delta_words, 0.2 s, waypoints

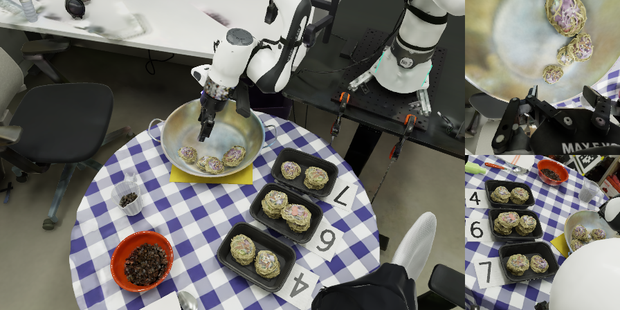R -102 830 716, -35 93 -10, 4 -10 -99, 87. Camera 958, 0 80 60, 100 0 0

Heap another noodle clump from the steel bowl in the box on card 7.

R left 32 down 42 away 3 tipaway 3 ccw 12 tipright 1 open 1
